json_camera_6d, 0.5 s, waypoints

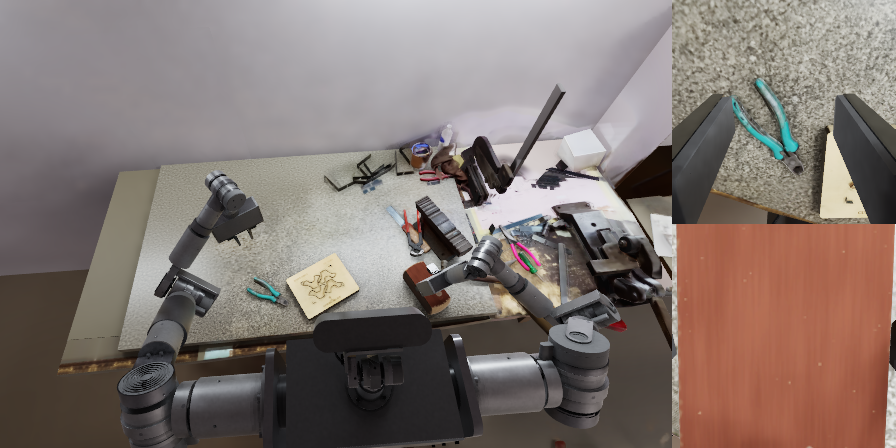R 310 199 1251, -20 28 94, 88 -38 30, 80. L -295 48 1201, 3 53 85, 85 -46 25, 37. Camera 1246, -2 -53 -85
{"right": {"position": [0.310, 0.199, 1.251], "rotation": [-0.439, -0.883, 0.165, 0.876, -0.379, 0.297], "gripper": 0.080}, "left": {"position": [-0.295, 0.048, 1.201], "rotation": [-0.520, -0.717, 0.463, 0.853, -0.457, 0.251], "gripper": 0.037}}

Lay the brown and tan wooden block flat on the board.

{"right": {"position": [0.308, 0.208, 1.264], "rotation": [-0.457, -0.874, 0.163, 0.876, -0.411, 0.253], "gripper": 0.080}, "left": {"position": [-0.295, 0.048, 1.201], "rotation": [-0.520, -0.717, 0.463, 0.853, -0.457, 0.250], "gripper": 0.035}}
